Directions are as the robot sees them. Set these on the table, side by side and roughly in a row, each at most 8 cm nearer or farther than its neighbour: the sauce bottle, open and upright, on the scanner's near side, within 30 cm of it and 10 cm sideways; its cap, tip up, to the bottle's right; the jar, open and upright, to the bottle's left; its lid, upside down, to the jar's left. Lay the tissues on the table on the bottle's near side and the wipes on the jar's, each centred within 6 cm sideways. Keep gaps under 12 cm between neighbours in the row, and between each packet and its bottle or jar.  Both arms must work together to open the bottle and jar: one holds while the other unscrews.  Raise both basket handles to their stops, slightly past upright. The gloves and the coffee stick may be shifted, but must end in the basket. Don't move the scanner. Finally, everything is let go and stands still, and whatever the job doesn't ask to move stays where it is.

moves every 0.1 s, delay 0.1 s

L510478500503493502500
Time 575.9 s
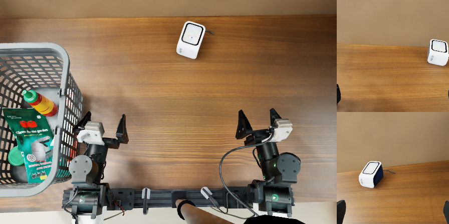C572 R569678307487505599598518512104 L453678305513508599599493488103

L519456501505486504500
L513435501506475504491
L490424503506461503491
L473430503502455502492
L465436500498454500500
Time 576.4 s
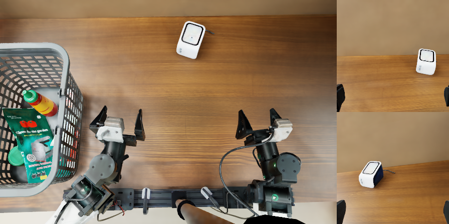C572 R569678307487505599598518512104 L468662305507506600600499493094

L460444496495458496494
L460448494496463490500
L461453494498468484495
L465457496499472479500
L466465498499475475500
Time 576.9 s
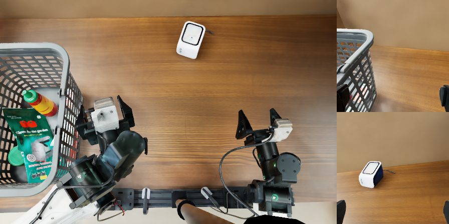C572 R569678307487505599598518512104 L455646303463524590593514535085

L468472500499477474500
L470482500496481475500
L472489500492484478500
L473495500489488480494
L474498500487491481494
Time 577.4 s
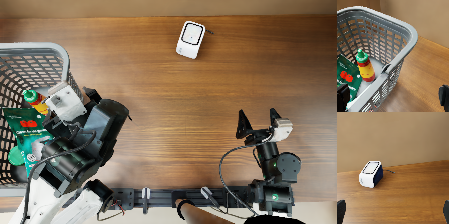C572 R569678307487505599598518512104 L438637301444544570578500562083

L475500500486493482500
L476501500484496484500
L479503502485499485500
L484503503487501487500
L488502504490503489500
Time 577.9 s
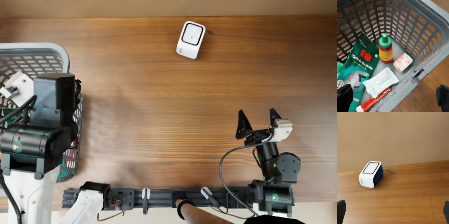C572 R569678307487505599598518512104 L424638298444567549565499576079

L495500505494504493500
L496499505495504494500
L494497502497502495500
L492496503498501496500
L493497503497501497500
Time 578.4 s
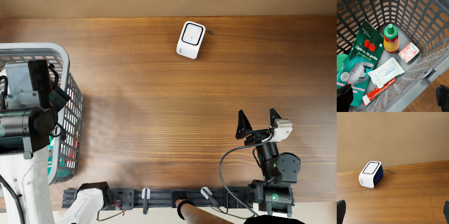C572 R569678307487505599598518512104 L419640299451577540564500577079

L493496503497501497500
L492496503497501497500
L492496503498501497500
L495496503
L498495503
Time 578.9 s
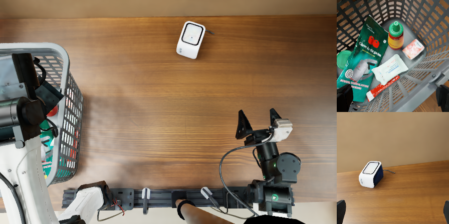C572 R569678307487505599598518512104 L416641298454581535562502578079

L499495503
L499494503
L498495503
L498494503
L499496503
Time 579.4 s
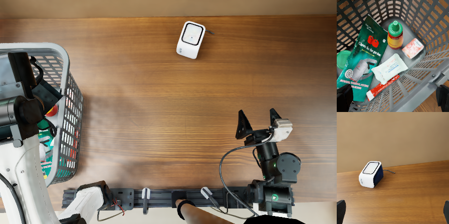C572 R569678307487505599598518512104 L416640299455582536563501577079

L500498502
hold
hold
hold
L493507505499502499500
L486515509498505497500
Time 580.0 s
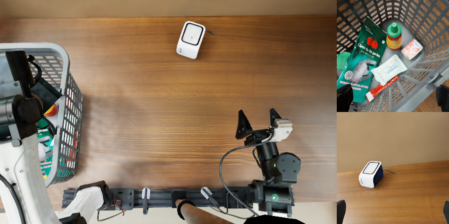C572 R569678307487505599598518512104 L415640299455581537564501577079

L482523512496508496500
L485532512493512495500
L487534514493513495500
L488534514493513495500
L489533514494513495500
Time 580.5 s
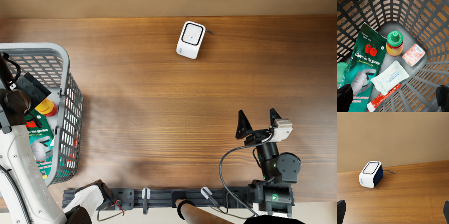C572 R569678307487505599598518512104 L406646304460583538568500573079

L489534513494512495500
L489534513495511495500
L489535513495510495500
L489535513496509496500
L490535512496509496500
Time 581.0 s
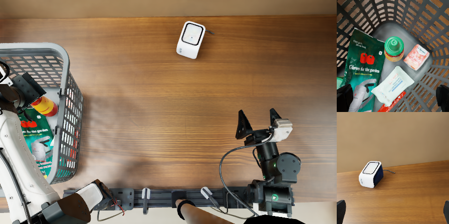C572 R569678307487505599598518512104 L399656310467586538576501565079

L492534510496507496500
L494531509496506497500
L496528507497505497500
L499521504498504497500
L500519502498503497500
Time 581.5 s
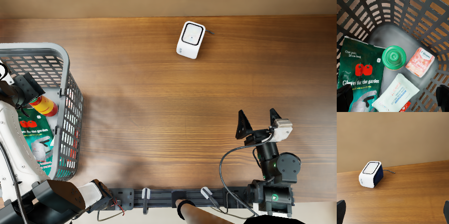C572 R569678307487505599598518512104 L394665314471588538580501560079

L500518503498502498500
L500519503498501498500
L500520502498501498500
L500519501498501498500
L499519501498501498500
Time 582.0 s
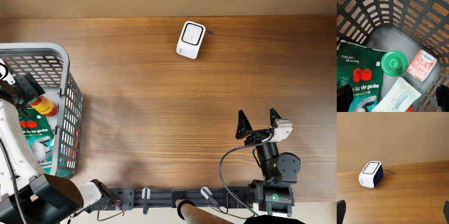C572 R569678307487505599598518512104 L392668316471588538581501559079

L500519501498501497500
L501517500498501497500
L503514499498501497500
L503511499498500498500
L503511499
